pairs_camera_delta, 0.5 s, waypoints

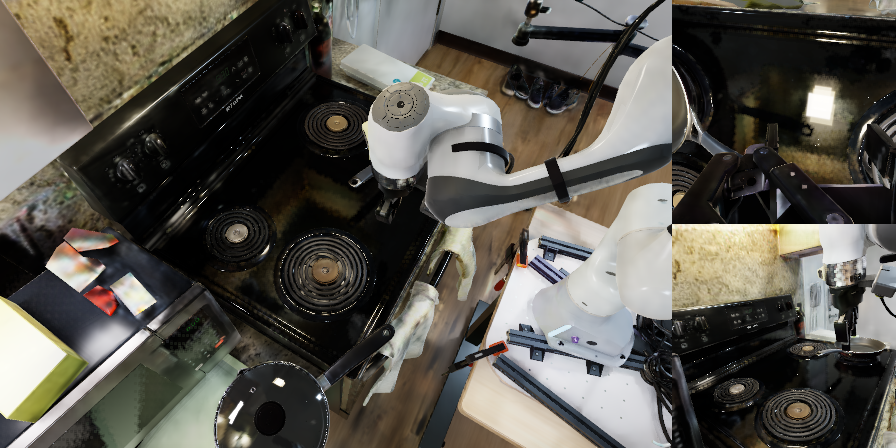R 124 -50 804, 14 28 95, -42 89 -20, 66. Camera 882, 0 -53 -85

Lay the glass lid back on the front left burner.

position x=-93 y=+127 z=-86 rotation rx=-11.2 ry=+12.7 rz=+24.0 grip=+4
